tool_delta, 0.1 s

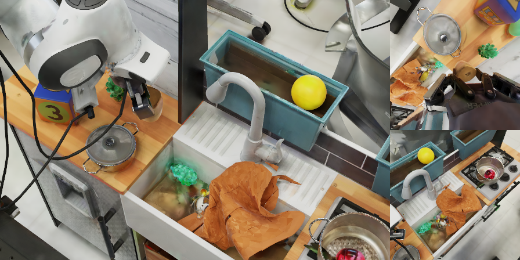R -101 859 702, 16 97 20, -26 -15 95, 62. Camera 941, 0 81 59, 100 0 0

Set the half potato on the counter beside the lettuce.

R496508517499501499460
